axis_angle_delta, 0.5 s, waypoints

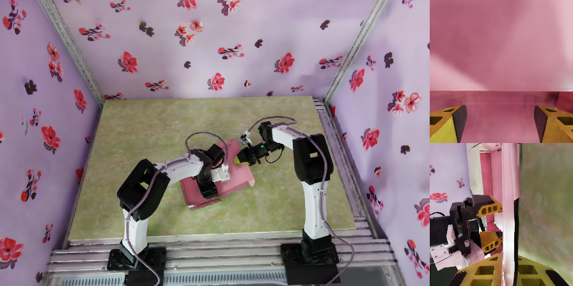R 347 -67 77, -27 87 -40, 13 -38 -91, 2. L 267 50 22, 3 -13 -99, -96 -28 0, 59. Camera -150 43 986, 55 -2 -84, -3 -100 1

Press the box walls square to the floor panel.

right position: 0.0 0.0 0.0; gripper: 0.0
left position: 1.7 2.1 1.4; rotation: -0.74 -0.66 -0.13 0.3; gripper: 6.0
